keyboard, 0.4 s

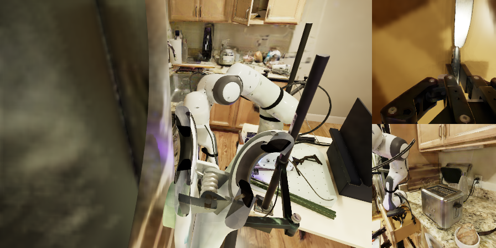R 5 923 455, -12 99 6, 76 13 -63, 15. Camera 759, 0 57 82, 100 0 0

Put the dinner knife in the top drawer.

> d1 x15
